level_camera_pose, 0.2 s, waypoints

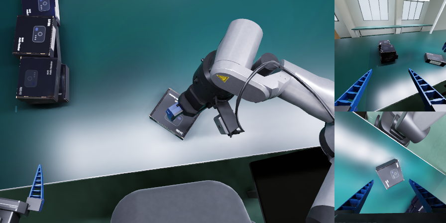R 51 936 209, -24 96 -14, -78 -27 -57, 101. L -339 887 62, 15 25 96, 99 -1 -15, 101. Camera 1037, 0 98 21, 100 0 0
R513734302476596486422473443101 L415722265515525596599499485101

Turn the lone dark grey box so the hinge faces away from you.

R507737302493600496436492424101
